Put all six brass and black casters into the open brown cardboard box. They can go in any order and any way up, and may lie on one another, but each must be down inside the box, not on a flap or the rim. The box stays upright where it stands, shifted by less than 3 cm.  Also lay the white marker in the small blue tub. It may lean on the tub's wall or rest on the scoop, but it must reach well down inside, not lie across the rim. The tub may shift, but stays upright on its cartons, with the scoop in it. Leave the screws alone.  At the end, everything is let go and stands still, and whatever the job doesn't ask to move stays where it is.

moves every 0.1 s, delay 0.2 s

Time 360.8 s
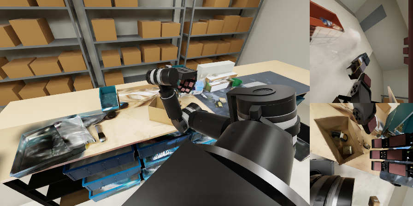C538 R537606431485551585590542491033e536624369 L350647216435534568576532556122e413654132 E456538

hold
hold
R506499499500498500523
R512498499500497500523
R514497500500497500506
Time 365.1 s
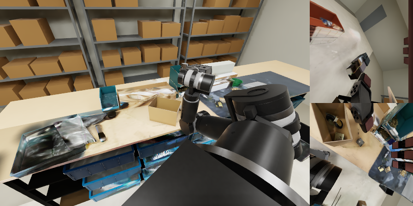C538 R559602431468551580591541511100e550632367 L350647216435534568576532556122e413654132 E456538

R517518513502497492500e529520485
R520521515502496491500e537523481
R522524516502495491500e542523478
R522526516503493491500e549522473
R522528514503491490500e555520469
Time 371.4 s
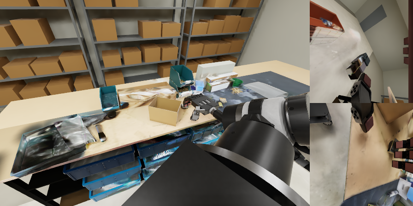C538 R569655416416549523540530587100e651617302 L350647216435534568576532556122e413654132 E456538

R510500503
R512500504
R511500504
R506492502
R502483500e503495501
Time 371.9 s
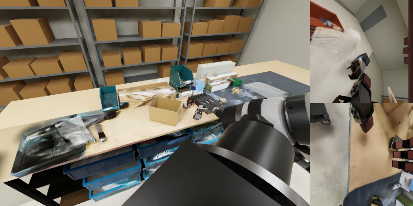C538 R575655418417549526544530585100e651616300 L350647216435534568576532556122e413654132 E456538

R497486505502499498493e500501506
R494492510503499496493
R493493510503498495500
R495495508502498497500
R495496508502499496493
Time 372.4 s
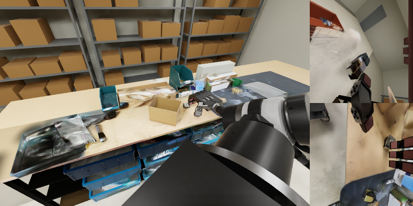C538 R574649421419553526544525587093e652616304 L350647216435534568576532556122e413654132 E456538

R494495510503499495493e495508512
R492494511504498496500
R494495509503498497500
R495495508502498496493
R495496508502499496493
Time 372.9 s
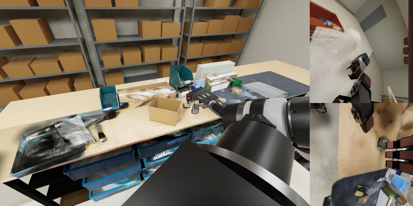C538 R571646426423557527543516589085e651618311 L350647216435534568576532556122e413654132 E456538

R495496507502499497500e496506508
R496497506502499497500
R496497506502499498500
R496497505
R497498504501499498500
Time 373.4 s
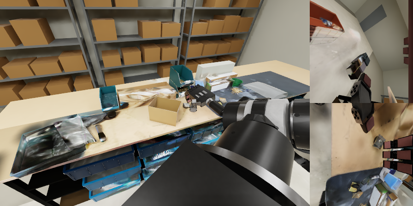C538 R569645430426561527542510590078e650620316 L350647216435534568576532556122e413654132 E456538

R498499504501499498493
R498498504501500499493
R498498503501500498500
R498498503
R498498503501499499500
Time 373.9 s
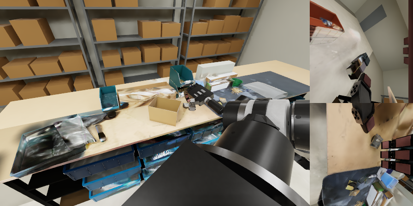C538 R568644432428563528541507591071e649620320 L350647216435534568576532556122e413654132 E456538

R498499503e497504500
R498499502501500499500e496505500
R498499502
R499499502501499499500
R499499502
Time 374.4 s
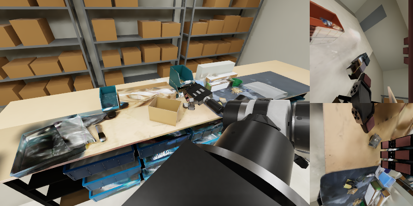C538 R567643433429564528541505591071e649621321 L350647216435534568576532556122e413654132 E456538

R499499502500500499500
R499499502500500499500
R498499502501499499500e496504500
R498499502e496505499
R499499501500500500500
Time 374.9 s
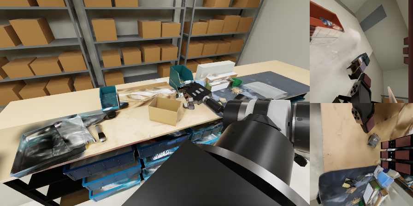C538 R566643434430566528540503592071e648621323 L350647216435534568576532556122e413654132 E456538

R499499502
R499499502501500499500
R499499501
hold
hold
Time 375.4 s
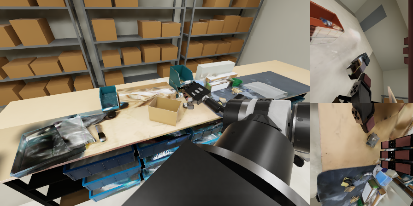C538 R566643435430566529540502592071e648622324 L350647216435534568576532556122e413654132 E456538

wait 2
R499503505502497496500
R499506510503494492500
R500507511503494492500
R500507511503494492500
R499507511503494491500
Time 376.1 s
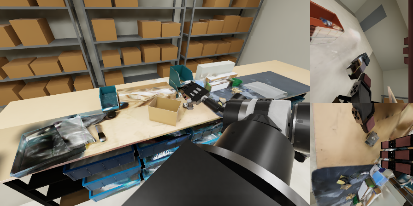C538 R565645438435571527533495594071e650618328 L350647216435534568576532556122e413654132 E456538

R499506511504494492500
R499507510503494493500
R500510509502495493500
R500506506502497496500
R500507502
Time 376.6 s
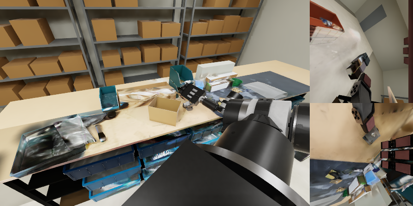C538 R565649444443578524521485597071e653612335 L350647216435534568576532556122e413654132 E456538

R500511500
R500512500
R500512500
R500512500
R500512500
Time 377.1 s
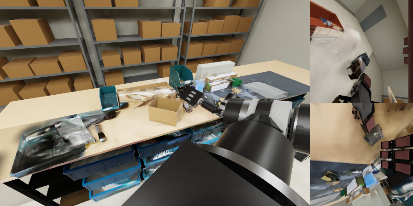C538 R565654445443579525520484597071e652614335 L350647216435534568576532556122e413654132 E456538

R500506500500500500486
R500501500500500500486
hold
hold
hold
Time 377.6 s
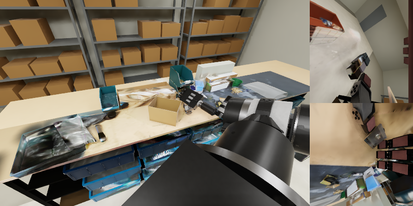C538 R565657444443579525520484597056e651616334 L350647216435534568576532556122e413654132 E456538

hold
hold
R500500500500500500489
R500500500500500500489
hold
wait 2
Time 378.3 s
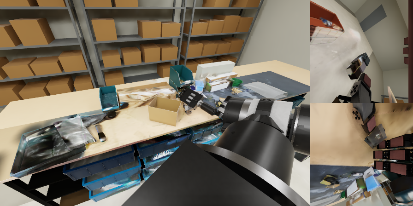C538 R565657444443579525520484597045e651616334 L350647216435534568576532556122e413654132 E456538

hold
R500500500500500500488
R500500500500500500488
hold
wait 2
R500485500
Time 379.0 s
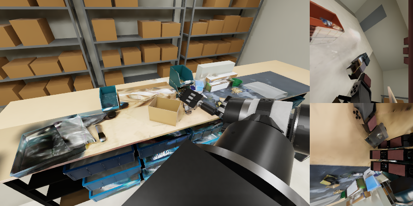C538 R565657445443579525520484597033e651615335 L350647216435534568576532556122e413654132 E456538

R500470500
R497461502501503502500
R494458504501506505500
R490452508501509509500
R487447510502512511500
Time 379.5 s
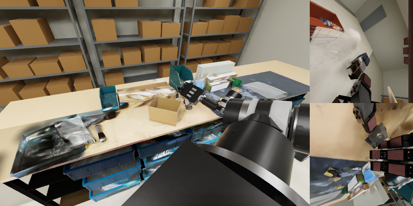C538 R564642445442577528525485595033e649614339 L350647216435534568576532556122e413654132 E456538

R485445510503513512500
R484444511503513513500
R490467506502507508500
R495490502
hold
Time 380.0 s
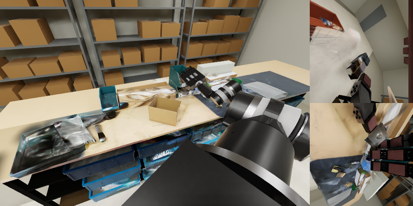C538 R557617450436564543547489587033e636626347 L350647216435534568576532557122e413654132 E456538

hold
hold
R501501500e500500500
R503502503500502501500e495504500
R506504506500506501500e487511500
R507506507500508502500e479517500
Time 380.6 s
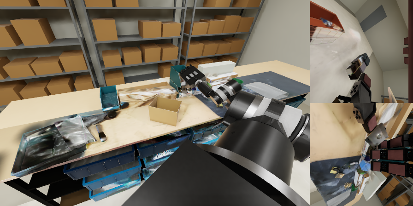C538 R559618451436563544549489587033e632629348 L350647216435534568576532556122e413654132 E456538

R507507508500510503500e472521499
R506508509499512504500e465524500
R503509508499513505500e458524501
R501509506499515505500e451524501
R496508502498515506500e445522502
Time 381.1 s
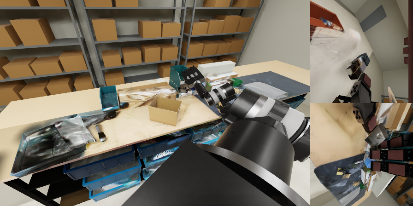C538 R563622455444560557567493574033e616639348 L350647216435534568576532556122e413654132 E456538

R491507499497514507500e440518502
R486504496497514507500e435514502
R480500492497515508500e432509502
R475496487497514509500e428503501
R472491483498513509500e429497499
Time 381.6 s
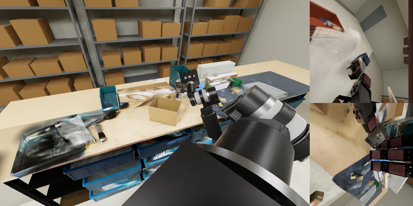C538 R559625454456558569586506550033e584647348 L350647216435534568576532556122e413654132 E456538

R469488480498512509500e431491498
R468482477497511509500e432486497
R468479474498510509500e437481496
R469476472499510509500e442479493
R472476471499509508500e448477492
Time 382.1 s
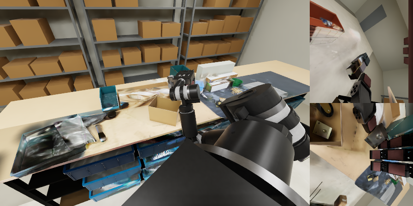C538 R544618442464554576593523528033e548643347 L350647216435534568576532556122e413654132 E456538

R474475472499507508500e454476491
R478477474499506507500e462478491
R482479476500505506500e469480491
R486482480500504505500e476484492
R490487486500503504500e484488494
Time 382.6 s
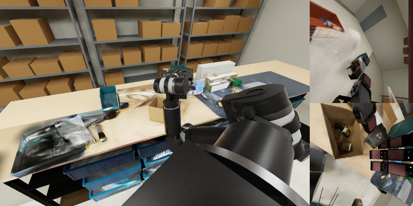C538 R532605427468551580592536514033e525632343 L350647216435534568576532556122e413654132 E456538

R494493492e492494496
R498497497e498499498
hold
hold
hold
